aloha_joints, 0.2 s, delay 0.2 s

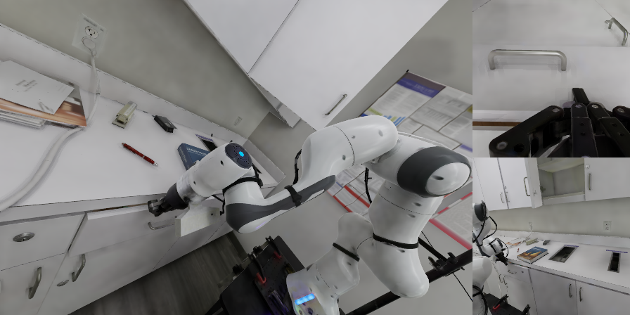R joints 46 34 -5 -117 -31 161 70, 488 410 -54, 29 -2 -96, 2 100 -1, 0. Camera 243 687 356, 46 -84 -29, -59 -53 60
[0.794, 0.586, -0.087, -2.045, -0.540, 2.804, 1.216, 0.00]

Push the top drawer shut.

[0.793, 0.628, -0.092, -1.992, -0.546, 2.818, 1.205, 0.00]
